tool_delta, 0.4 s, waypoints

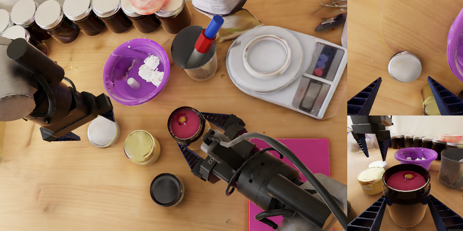R -169 698 182, -78 19 60, 61 0 79, 72. L -386 689 200, 0 100 0, 92 0 40, 89. Camera 740, -27 92 28, 96 28 0

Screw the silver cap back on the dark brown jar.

R500500500500500500459 L499501534500500500501
